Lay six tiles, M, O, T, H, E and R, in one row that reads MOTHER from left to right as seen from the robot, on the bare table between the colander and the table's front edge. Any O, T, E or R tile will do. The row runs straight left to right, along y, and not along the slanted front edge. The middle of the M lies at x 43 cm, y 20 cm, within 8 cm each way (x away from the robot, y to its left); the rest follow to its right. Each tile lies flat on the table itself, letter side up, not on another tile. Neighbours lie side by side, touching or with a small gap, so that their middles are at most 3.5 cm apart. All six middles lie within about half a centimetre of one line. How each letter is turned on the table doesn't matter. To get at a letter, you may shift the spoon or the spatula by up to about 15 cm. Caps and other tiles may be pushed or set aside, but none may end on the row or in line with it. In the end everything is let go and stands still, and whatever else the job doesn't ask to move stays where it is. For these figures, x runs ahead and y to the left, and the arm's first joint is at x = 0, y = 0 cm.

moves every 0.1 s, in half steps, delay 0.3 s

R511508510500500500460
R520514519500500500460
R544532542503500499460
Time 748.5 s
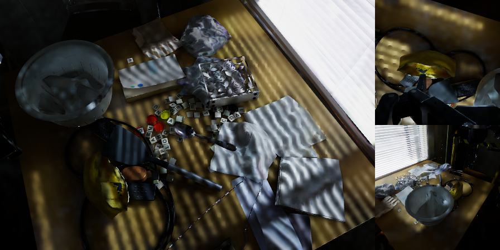C562 R418620306500600492433506574088e347517221

R566546561503498499460
R595564584504498500462
R616578599504498502471
R630592608504496502481
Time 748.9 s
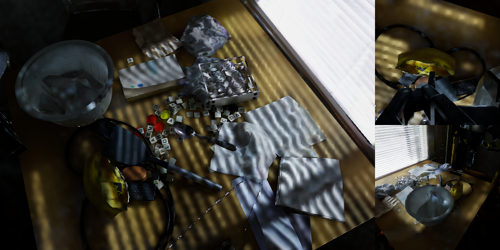C562 R421623309501600494433505574056e351517226

R636600613504496502491
R634606617
R632606618502494501500
R628610616502494501500
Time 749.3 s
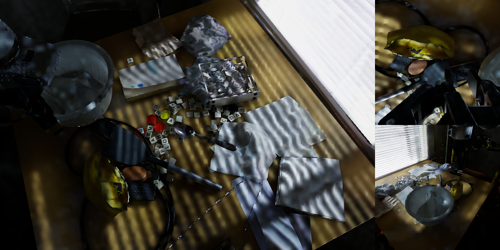C562 R435635323501600498433502574027e365520240

R625614613503494499500
R616614604
R607612595
R590600580
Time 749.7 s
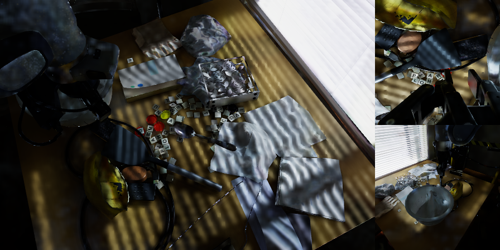C562 R449649336500600499433501574028e380528255

R577588566
R562570550
R550554540
R541538529
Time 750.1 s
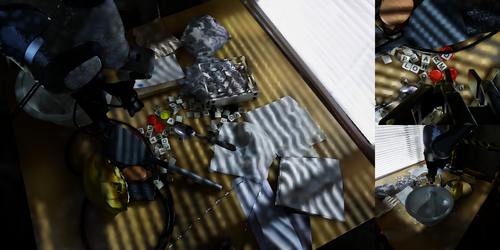C562 R462667349500600500433500574028e393543269

R534528521
R528514516
R523506511
R521500508
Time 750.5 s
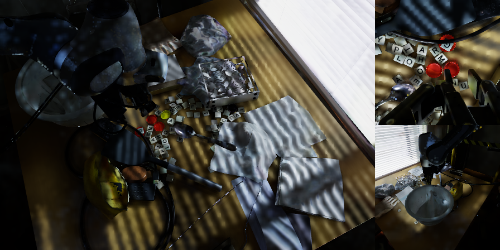C562 R466675353499600500433499574028e398550274

R518498504
R516500503
R515500501
R513502502
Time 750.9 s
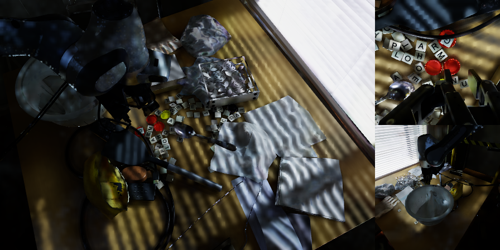C562 R467676354500600500433499574028e399552275

R507502499
hold
hold
hold
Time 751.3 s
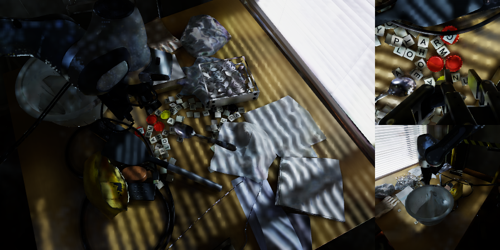C562 R469676355501600500432500573028e399553275

R496498498
R496498498
hold
hold
hold
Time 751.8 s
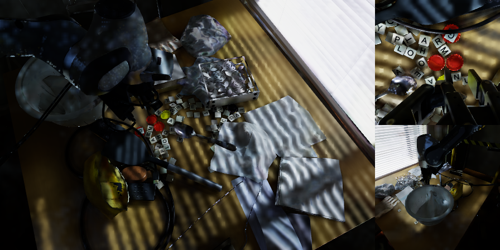C562 R469676355501600500431501572028e399553275

hold
R505510498
R510522498502500501500
R519546498503498499500
R526568502
R526574506505496498500
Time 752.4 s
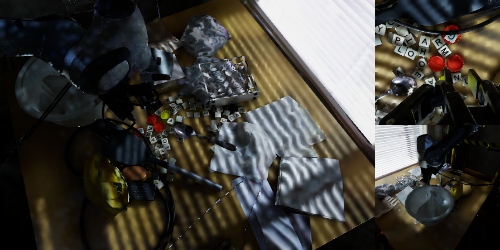C562 R469677354501600499431501573028e400554276

R526572511507496499500
R522556513507498499500
R520542514508498497500
R516530517508500497500
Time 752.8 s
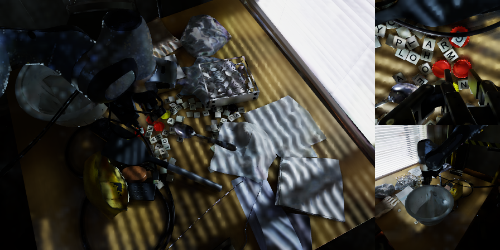C562 R471686353500600498430501571028e402558277

R513522515505500498500
R510514512
R510510512
R506506510
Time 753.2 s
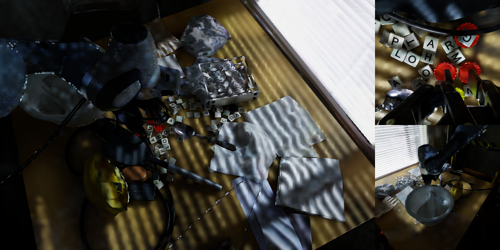C562 R472691353501600499430501571028e403563279

R507506508
R505504507
R505506507
R505506507
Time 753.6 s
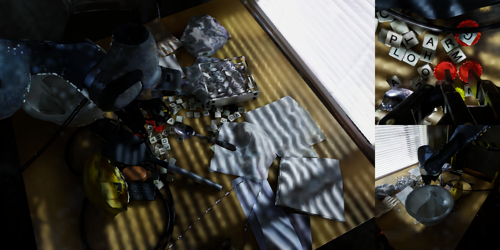C562 R473691354501600499430501571028e404564279

R504504506
R503502504
hold
hold
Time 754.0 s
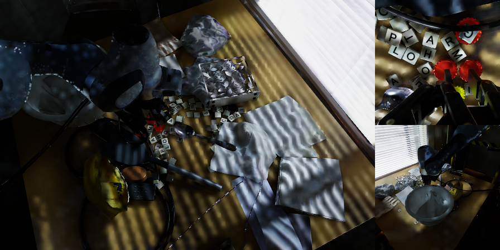C562 R473692354502600500430501571028e404564279

hold
hold
hold
hold
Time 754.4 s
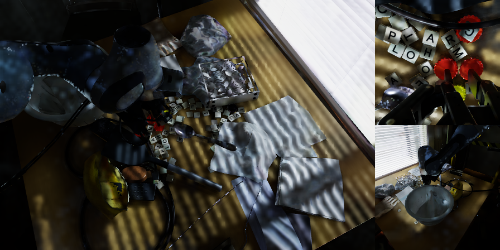C562 R474692355501600501430500571028e405564279

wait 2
R497504496
R495508496
R494514495
R493518492499500502500
R493518492
R493516492
R495514496
R495512496
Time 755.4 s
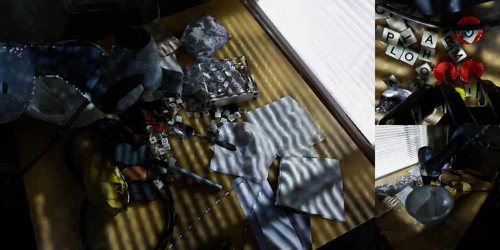C562 R473693354501600501430500571028e405565279

R495512496
R495512496
R495512496
R495512496
R495512496
R495512496
R495512496
R495512496
R495510496
R495508496
R496510498
R497512501
R502514505
R505514512
R509514518
R512514521
R512514521
R512514521
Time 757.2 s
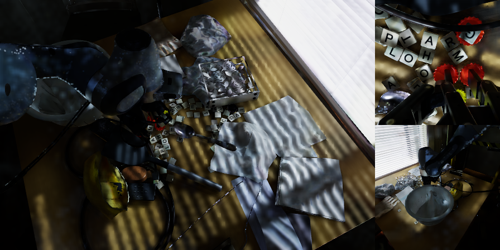C562 R473694355501600501430500571028e405566279

R510514520
R509514522
R509514522
R509512522
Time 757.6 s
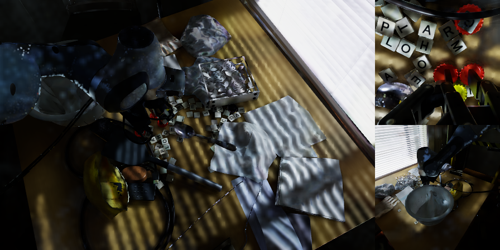C562 R475694358502600502430500571028e406568280

R508510520
R506506519
R503506512
R500506509
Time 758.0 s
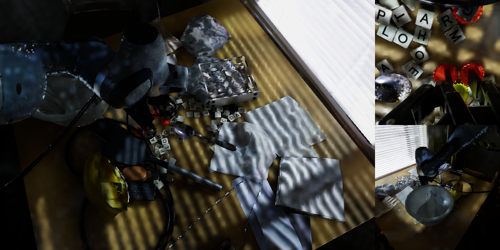C562 R477694360501600502430499571028e406571281

R497506505
R496508505
R496508505
R496508505
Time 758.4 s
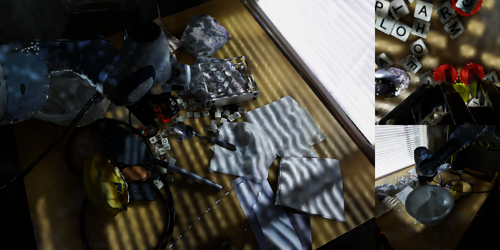C562 R478694361501600502430499571028e407573281

R494508504
R495506502
R495506502
R495506502
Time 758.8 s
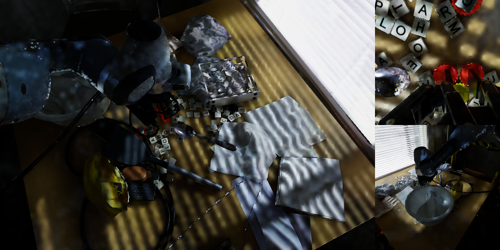C562 R478694362501600502430499571028e407573281

R496494500
R498480499
R498456495496502500506
R500434491496504500506
R504414469497522501505
R508398446497542501500
R512420421496568503500
